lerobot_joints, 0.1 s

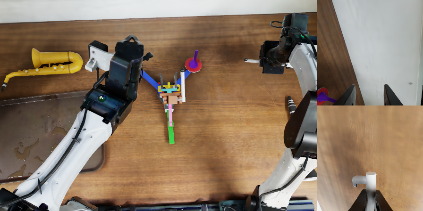R joints -13 119 96 -47 -7 83, 479 -338 107, 37 4 -93, -93 6 -36, 9. L joints -29 84 69 -9 -24 -92, 431 89 307, 93 -5 -37, 36 -15 92, 28. Camera 27 35 890, 36 -1 -93, -4 -100 0
{"right_j1.pos": -13.0, "right_j2.pos": 118.7, "right_j3.pos": 95.8, "right_j4.pos": -46.8, "right_j5.pos": -7.0, "right_j6.pos": 83.3, "right_grip.pos": 10, "left_j1.pos": -29.0, "left_j2.pos": 83.5, "left_j3.pos": 69.1, "left_j4.pos": -8.8, "left_j5.pos": -23.6, "left_j6.pos": -92.0, "left_grip.pos": 31}

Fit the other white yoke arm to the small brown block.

{"right_j1.pos": -8.1, "right_j2.pos": 114.0, "right_j3.pos": 92.9, "right_j4.pos": -42.4, "right_j5.pos": -12.6, "right_j6.pos": 85.6, "right_grip.pos": 0, "left_j1.pos": -26.8, "left_j2.pos": 90.9, "left_j3.pos": 74.3, "left_j4.pos": -8.4, "left_j5.pos": -23.9, "left_j6.pos": -98.4, "left_grip.pos": 30}
